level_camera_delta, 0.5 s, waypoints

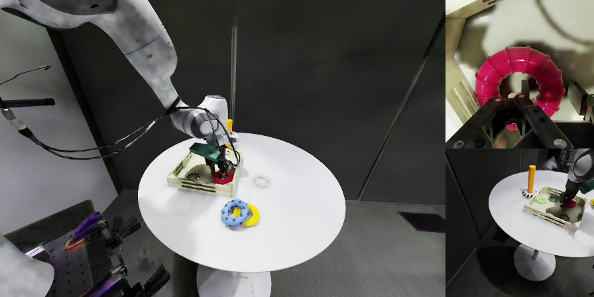R -24 458 588, 0 100 0, -80 0 60, 48. Camera 477, 0 48 88, 100 0 0

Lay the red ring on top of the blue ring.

R500500500500499500460
